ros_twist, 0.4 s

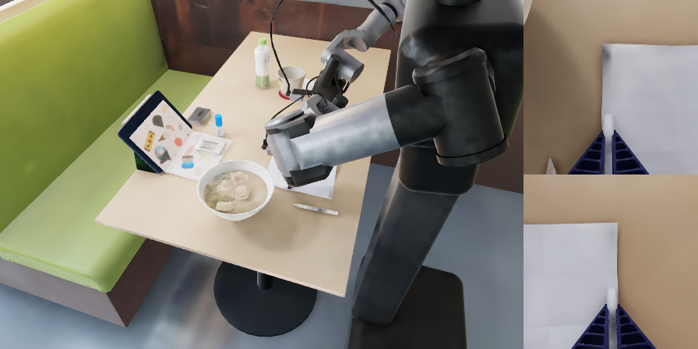R 304 -300 18, 35 1 -94, 3 -100 0, 9. L 292 -15 17, 34 1 -94, 4 -100 0, 9. Camera 126 753 818, 23 -68 -69, -95 -31 0

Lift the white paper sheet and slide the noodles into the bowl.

right_twist: {linear: {x: 0.001, y: 0.001, z: 0.000}, angular: {x: 0.00, y: 0.00, z: 0.00}}
right_gripper: {position: 0.000}
left_twist: {linear: {x: -0.001, y: 0.001, z: -0.002}, angular: {x: 0.01, y: 0.00, z: 0.01}}
left_gripper: {position: 0.000}
